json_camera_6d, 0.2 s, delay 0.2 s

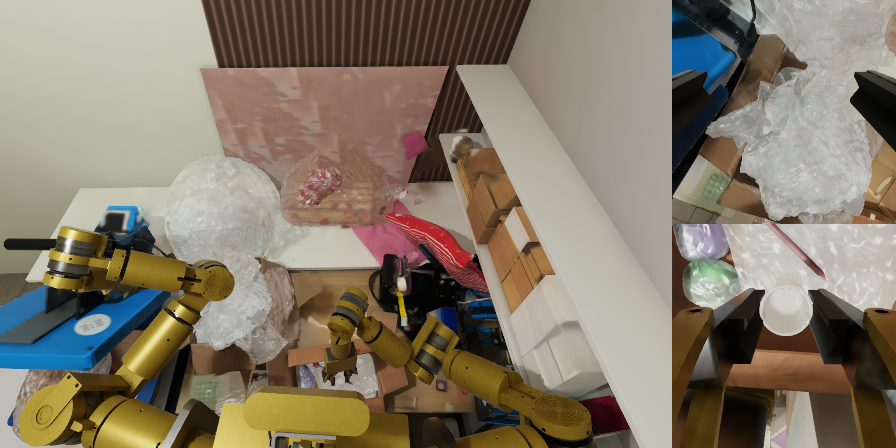R 11 479 1099, 0 65 76, 97 -17 15, 31. L -488 143 1014, 0 11 99, 82 -56 7, 91. Camera 1292, 1 -63 -77
{"right": {"position": [0.011, 0.479, 1.099], "rotation": [-0.232, -0.739, 0.632, 0.973, -0.175, 0.153], "gripper": 0.031}, "left": {"position": [-0.488, 0.143, 1.014], "rotation": [-0.567, -0.818, 0.093, 0.824, -0.563, 0.066], "gripper": 0.091}}

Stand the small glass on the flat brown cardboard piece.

{"right": {"position": [0.019, 0.453, 1.077], "rotation": [-0.229, -0.731, 0.642, 0.973, -0.164, 0.160], "gripper": 0.023}, "left": {"position": [-0.488, 0.143, 1.014], "rotation": [-0.568, -0.818, 0.094, 0.823, -0.564, 0.066], "gripper": 0.091}}
